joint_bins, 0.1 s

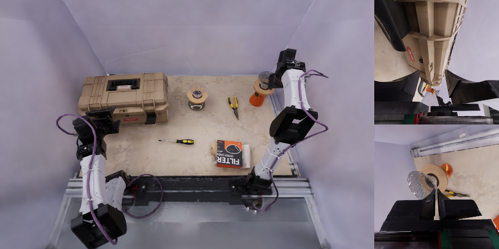R joints -14 118 118 -61 19 82, 488 -442 196, 37 -42 -83, -89 8 -45, 4. L joints 23 44 33 -14 14 -84, 297 349 205, 89 12 -44, 43 6 90, 69. Camera -110 11 854, 48 -1 -88, 0 -100 1

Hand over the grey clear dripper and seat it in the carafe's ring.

128 128 128 128 128 128 0 128 128 128 128 128 128 204
